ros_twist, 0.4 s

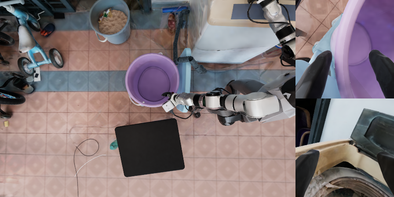R 473 -140 907, 98 13 16, 8 -95 31, 83. L 168 389 583, 25 42 -87, 91 20 36, 53. Camera 138 462 1704, 7 3 -100, -42 -91 -6

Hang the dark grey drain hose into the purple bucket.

right_twist: {linear: {x: 0.000, y: 0.000, z: 0.000}, angular: {x: 0.00, y: 0.00, z: 0.00}}
right_gripper: {position: 0.083}
left_twist: {linear: {x: 0.002, y: 0.001, z: 0.009}, angular: {x: 0.01, y: 0.00, z: -0.02}}
left_gripper: {position: 0.056}
